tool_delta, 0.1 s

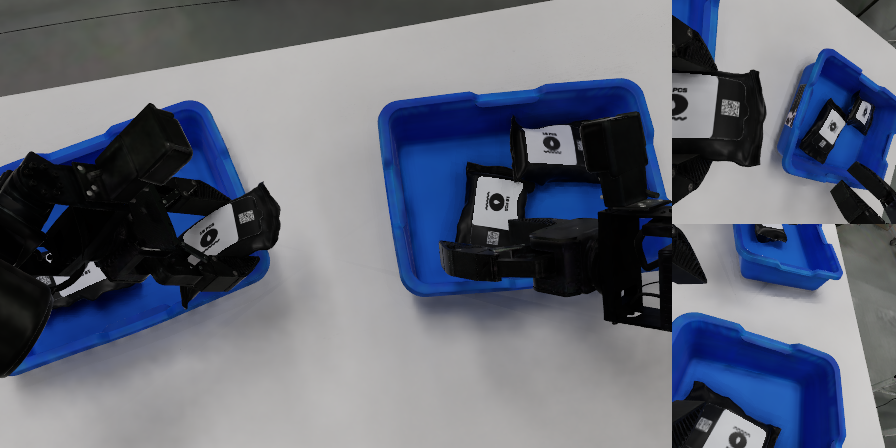R 139 785 243, -58 74 33, 80 46 37, 96. L -101 758 239, 60 78 19, 43 -11 -90, 65. Camera 921, 0 95 32, 100 0 0

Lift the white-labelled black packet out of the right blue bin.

R514512499485497509501 L487486497506486504460
